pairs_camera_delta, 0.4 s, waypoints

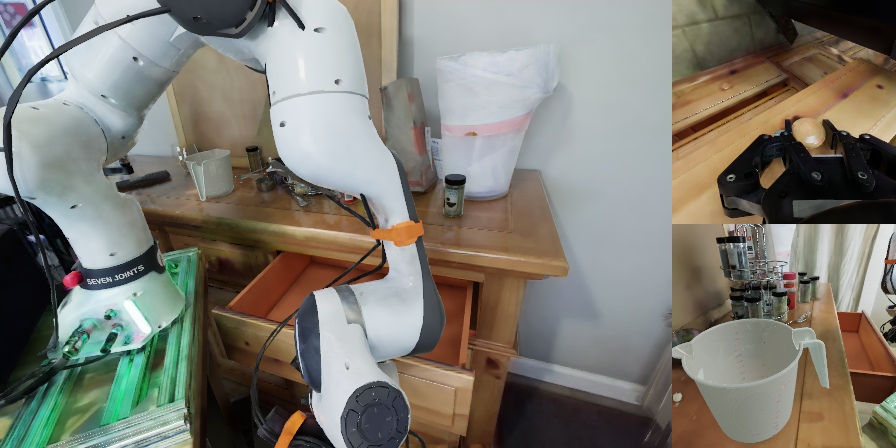R -33 293 622, -21 31 93, -78 -63 3, 43. Camera 348, -9 -89 -45

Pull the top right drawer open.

position x=-1 y=+0 z=-1 rotation rx=+0.3 ry=-0.5 rz=-0.1 grip=-40
